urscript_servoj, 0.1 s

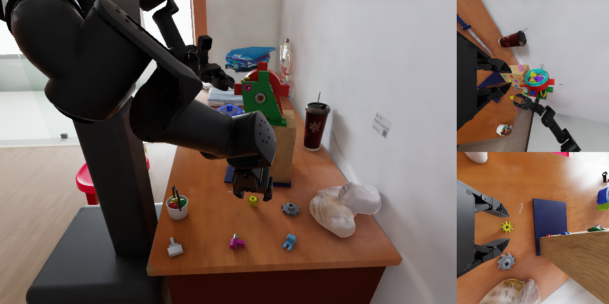R joints 119 -125 -80 -95 -39 22 25, 400 -177 45, 12 48 -87, 97 -24 0, 55. L joints 107 94 50 -112 49 -41 -4, 347 204 251, 59 -78 -21, -79 -61 0, 24. Camera 307 -780 552, 3 86 -51, 100 -4 -1
servoj([2.0722, -2.1753, -1.3999, -1.6665, -0.6760, 0.3784, 0.4308]) # right
rq_move(105) # right
servoj([1.8735, 1.6393, 0.8679, -1.9607, 0.8619, -0.7137, -0.0616]) # left
rq_move(189) # left

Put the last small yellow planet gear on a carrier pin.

servoj([2.0954, -2.2067, -1.3982, -1.6258, -0.6729, 0.3627, 0.4172]) # right
rq_move(102) # right
rq_move(188) # left
